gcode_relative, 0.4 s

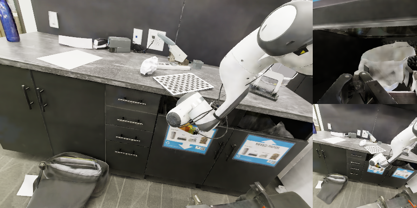R 742 -97 -128, 70 -66 -27, 68 73 -4, 52. Camera 28 361 347, 81 -25 -53, -19 -97 17

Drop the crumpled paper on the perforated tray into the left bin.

G91 G1 X3.0 Y0.1 Z-0.5 A0.0 B0.0 C0.3 S87.8
